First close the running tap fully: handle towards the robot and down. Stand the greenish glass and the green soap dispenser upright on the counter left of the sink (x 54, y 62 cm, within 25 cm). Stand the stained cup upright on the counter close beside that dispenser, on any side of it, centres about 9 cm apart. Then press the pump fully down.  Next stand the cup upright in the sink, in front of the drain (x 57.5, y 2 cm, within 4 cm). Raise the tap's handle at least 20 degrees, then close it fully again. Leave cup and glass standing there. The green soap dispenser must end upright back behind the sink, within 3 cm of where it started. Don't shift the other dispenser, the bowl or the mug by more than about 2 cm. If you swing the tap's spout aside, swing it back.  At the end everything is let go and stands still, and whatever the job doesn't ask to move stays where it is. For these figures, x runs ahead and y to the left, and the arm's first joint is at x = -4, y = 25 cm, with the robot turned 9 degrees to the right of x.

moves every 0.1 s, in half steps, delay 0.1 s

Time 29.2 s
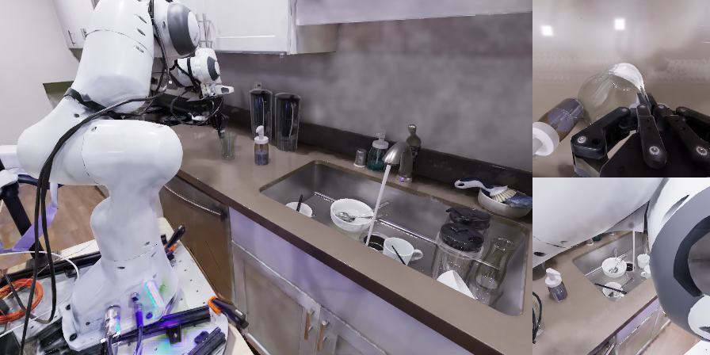C528 R452593525513598488431517571006e436493417

R491516509503496506494
R491512509503496506494
R491508509505496505494
R489508509505496505494
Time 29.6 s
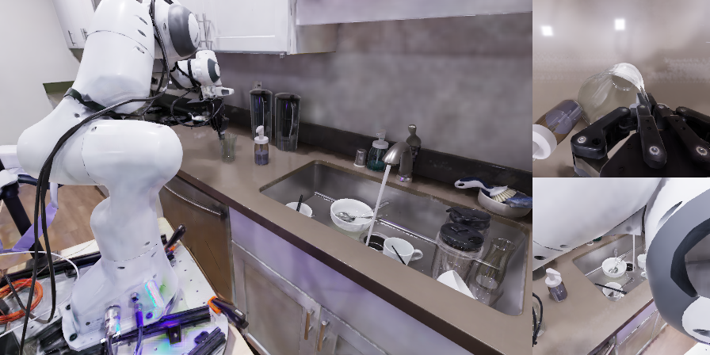C528 R452594525513598488431518570006e436494417

R489508509505496505494
R489508506503496506494
R492508503501496506494
R494508499
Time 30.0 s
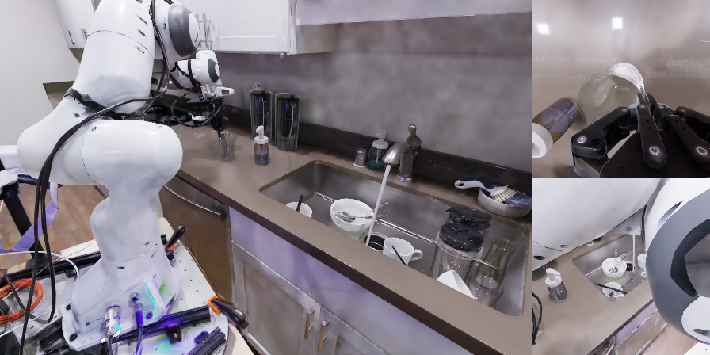C528 R452594526512599490430516570006e436494417

R494508499
R494508499
R494510499
R494510499
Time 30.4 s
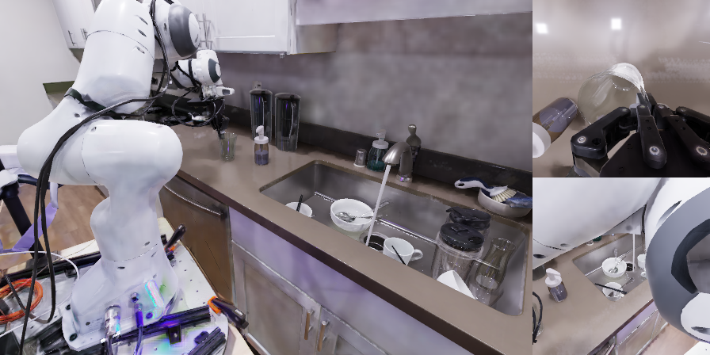C528 R452594526511599490429515569006e436494417

R494510499500500502530
R494510499500500502530
R496508497500500500528
R503504496500500498518
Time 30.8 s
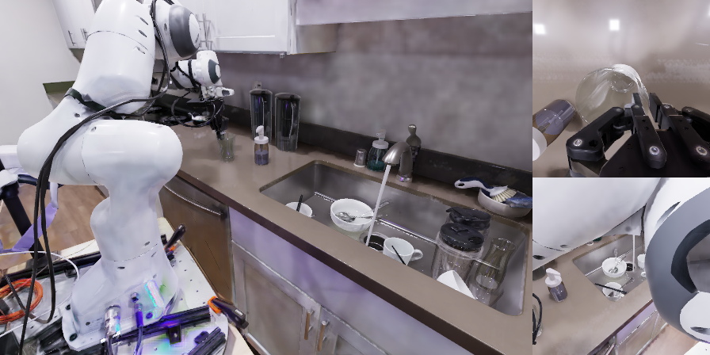C528 R450595526509599490429514569027e436494418

R505498495500502498509
R506494497
R506494497
R504494497
R504494497
R502494498
R502494498
R502494498
R500464500
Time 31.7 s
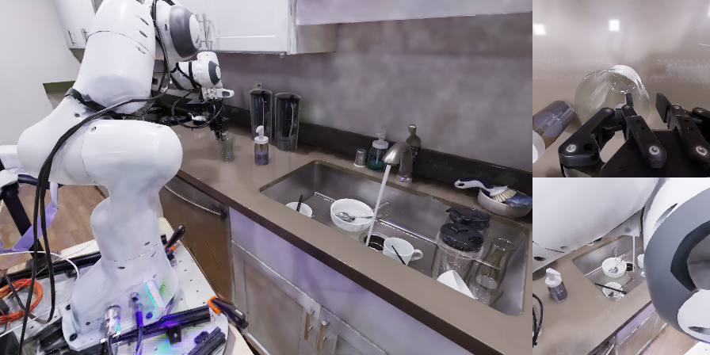C528 R451596526509599490429513569036e436494417

R496434503
R515408480503500496500
R536392453505498491500
R551408429507498489519
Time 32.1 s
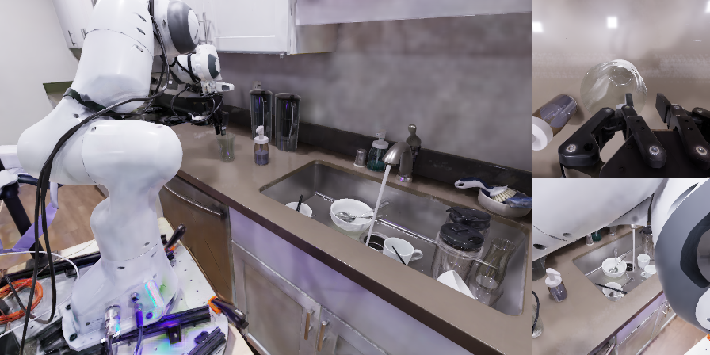C528 R452585527511599494430512570036e436489413

R559428412507498491519
R560450407509498491516
R545472426507496493506
R545478428507496493500
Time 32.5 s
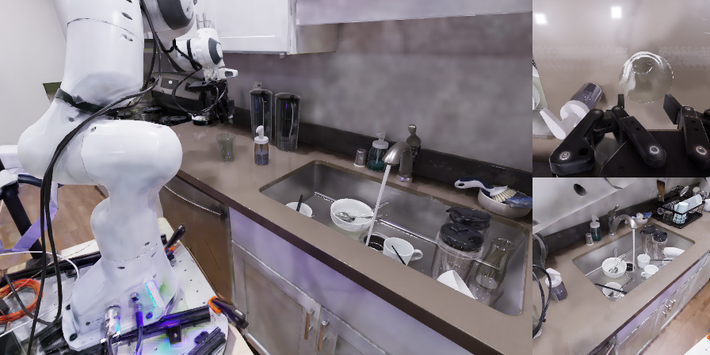C528 R462575517516599498431512572055e437479403

R547476431509494493500
R555472430511494492500
R545474442509494495500
R551474443509494495500
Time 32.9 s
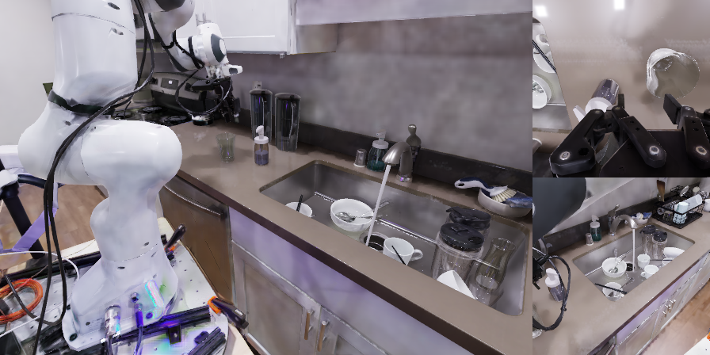C528 R470571508519598503432511572055e438471392

R557474444509492493500
R569472442511492491500
R557478454509494493500
R561480458509494493500
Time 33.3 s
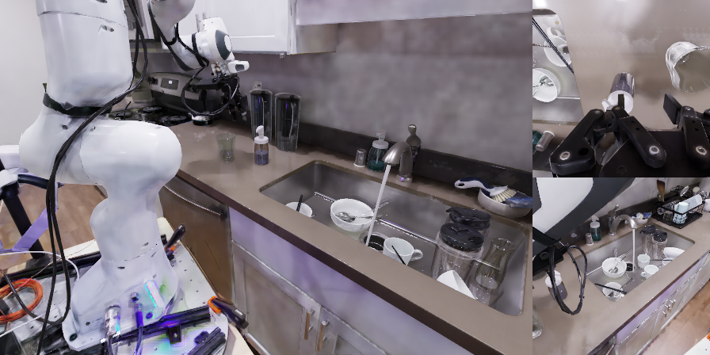C528 R478568501523597507432510572055e439468385

R567480461509492493500
R577482460511492492500
R564486467509494493500
R569486471509494493500
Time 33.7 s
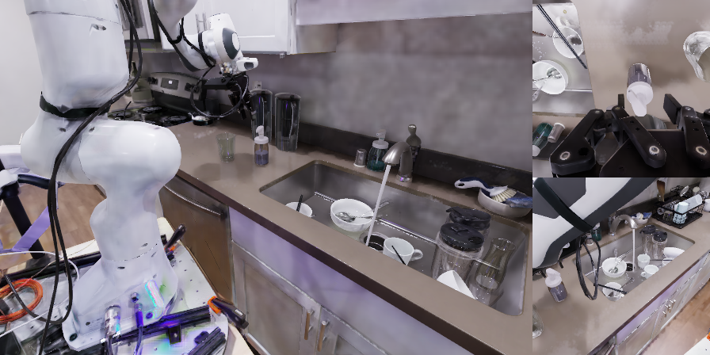C528 R488565496525596512432509573055e440465379

R573488474509494493500
R586488477509492491500
R570490481507494493500
R574492482507494493500
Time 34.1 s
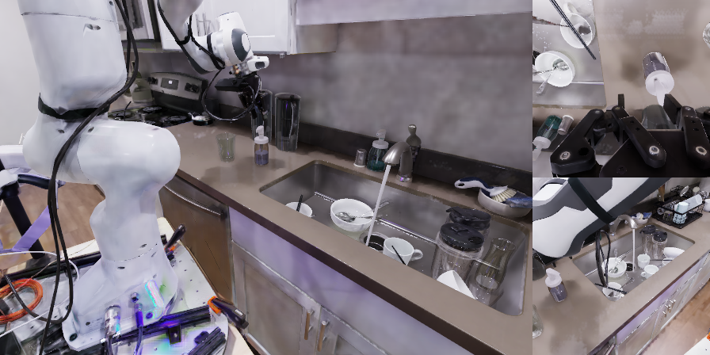C528 R499564492528594517432507573055e442464376

R577490484507494491500
R588490482509492491500
R573492484507492491500
R574492482507494493500
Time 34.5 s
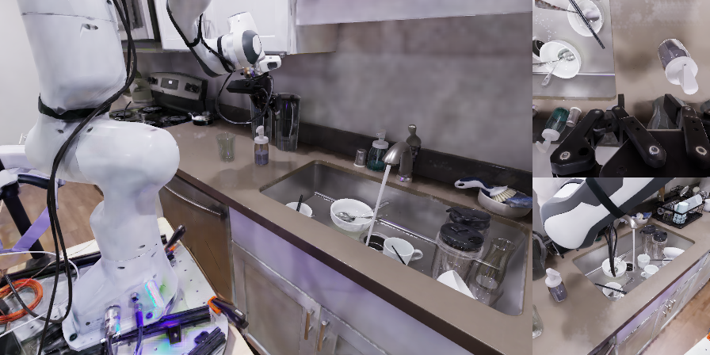C528 R511564489531593521432506573055e443464374

R579490484507494493500
R588490482509494491500
R573492486507494493500
R575494488507494493500
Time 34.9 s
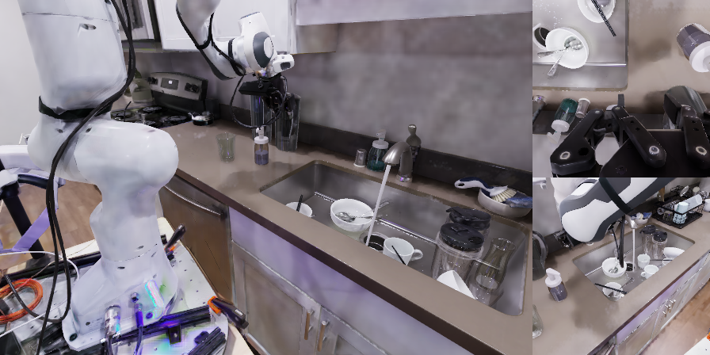C528 R522562485534590525432506573055e445464373

R577496490507494493500
R589496490509494493500
R574500494507494495500
R580502494507496495500
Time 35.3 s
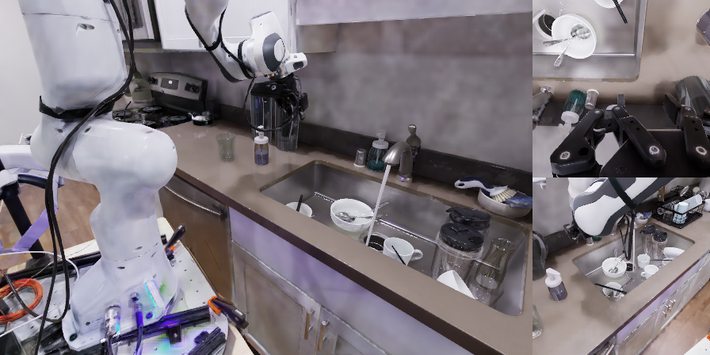C528 R533561482537588529431505572055e447464373

R584502497507494493500
R596502495507494493500
R583502499505496493500
R589502502505496491500
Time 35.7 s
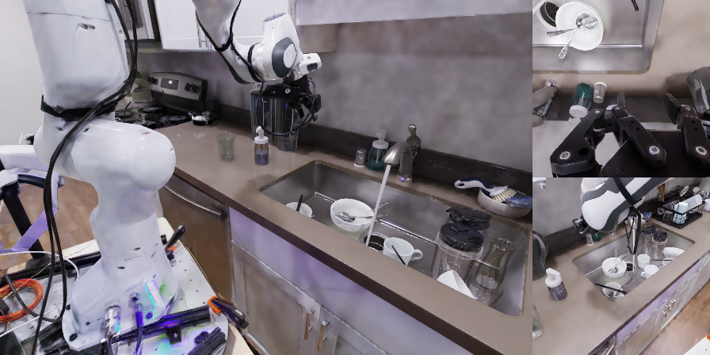C528 R543561478538586533431503572055e449465374

R596500508507496491500
R608498510507494491500
R590500512505496491500
R593504518505496491500
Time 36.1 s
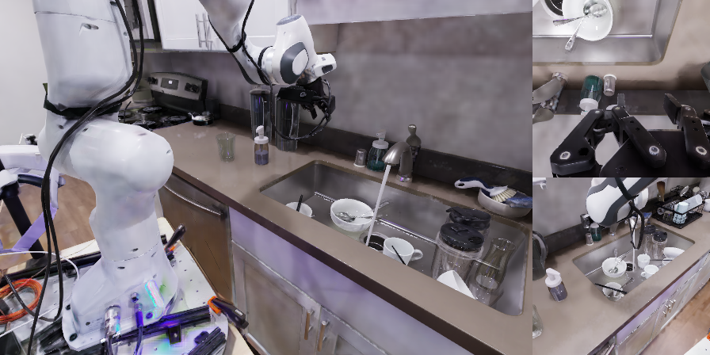C528 R556560475541583537431502572055e453467377

R596506522507494491500
R606506524509494491500
R592506522505494491500
R596510524505496491500
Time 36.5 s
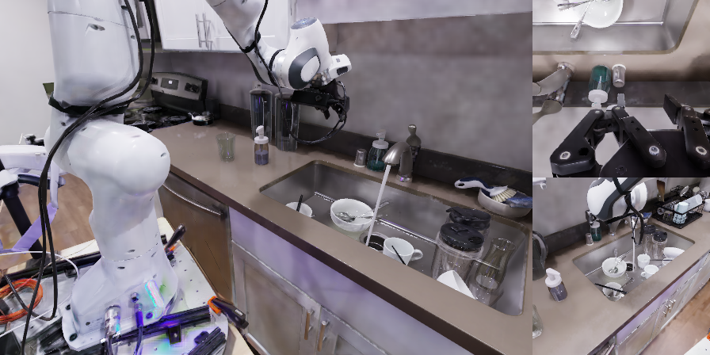C528 R568561475543581540431502572055e458470380

R599510529507494491500
R609510532509494491500
R593512530507494493500
R599514529507496493500
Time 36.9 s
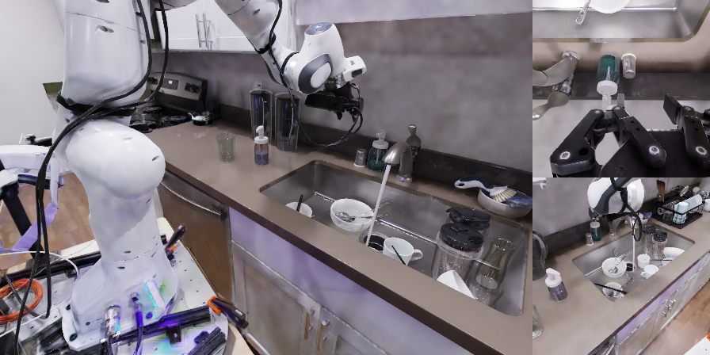C528 R578561475545578543430501572055e464473382

R599514533507496493500
R601514535507496493500
R595514534507496493500
R585514533507494493500
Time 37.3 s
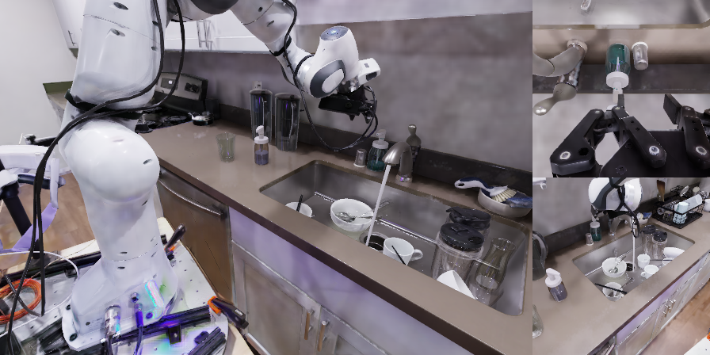C528 R589562476547576545431501572055e471478385

R575514533507494493500
R564510530505494495500
R556510527505496495500
R550508526505496495500
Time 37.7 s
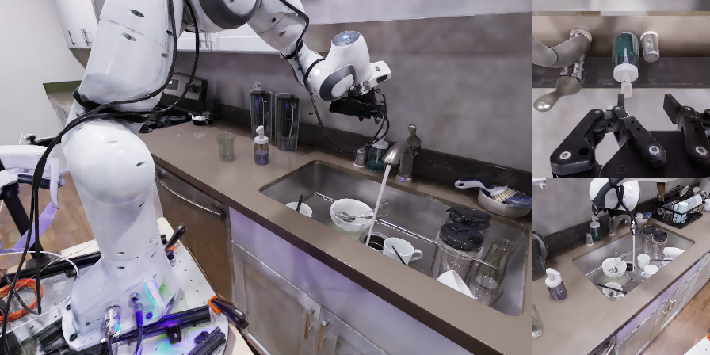C528 R597563477548574546430501572055e476483386

R544508525504496497500
R541508523504496497500
R539510521504496497500
R537512521504496497500
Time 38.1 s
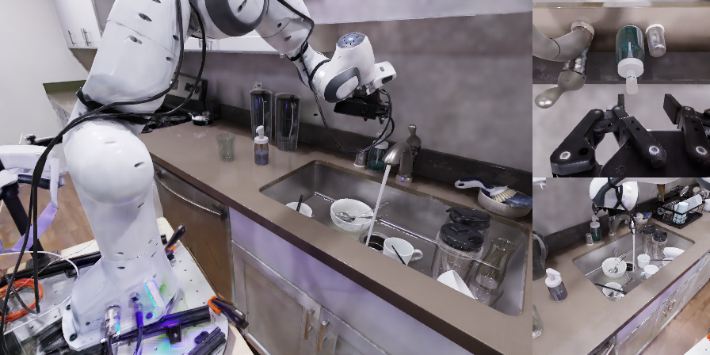C528 R600563478549573547430501572055e478485387

R533512520504494497500
R527510519502494498500
R522508517
R518508516
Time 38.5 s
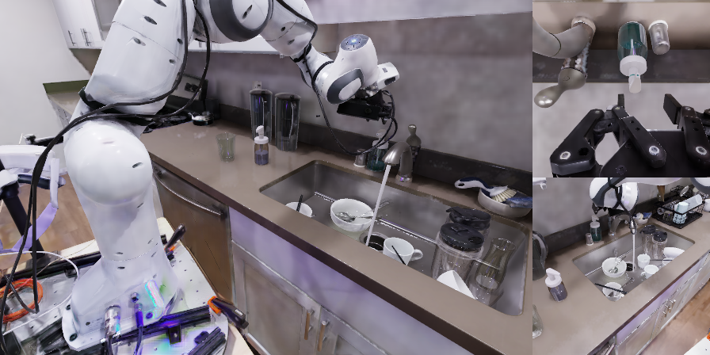C528 R603564479550572548430501571055e480487387

R516508516
R514508516
R514508512
R509508509
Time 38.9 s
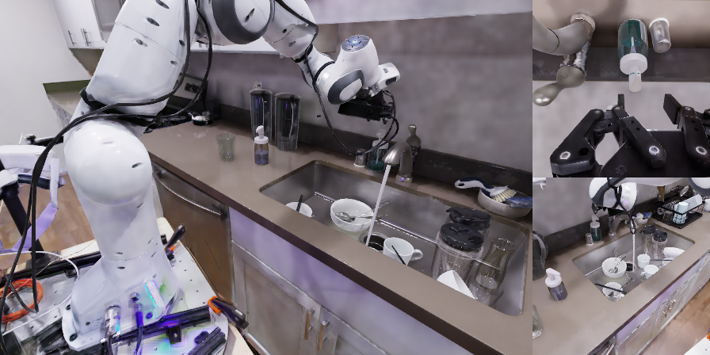C528 R604564480549572549429501571055e481488388

R507504505
hold
hold
R494498499
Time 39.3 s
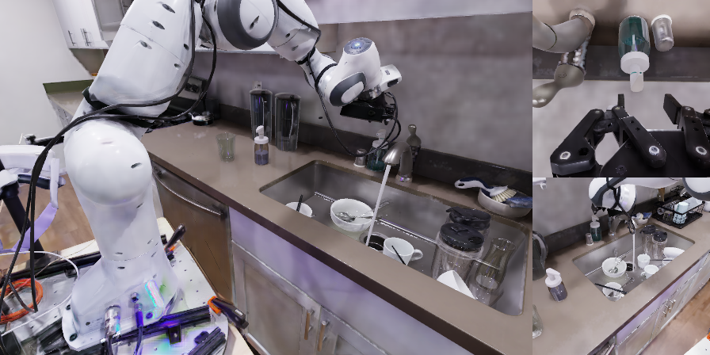C528 R605565481549572549429501570055e482489388

R494498499
R494500497
R496500497
R496498497
R496498497
R496498497
R496498497
R496498497
R496498497
R496498497
R496500497
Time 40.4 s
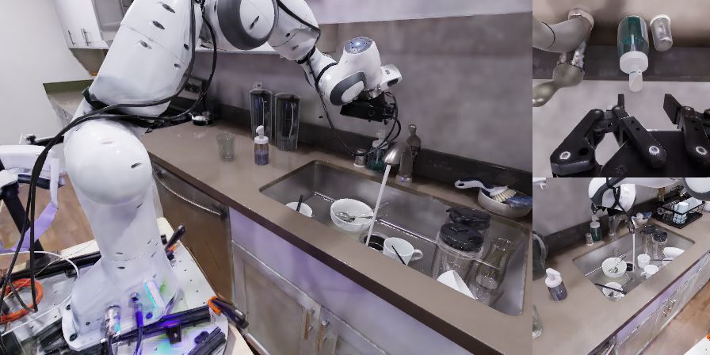C528 R605564481549572549428501570055e482489388

R496500497
R496502497
R497502496
R497502496
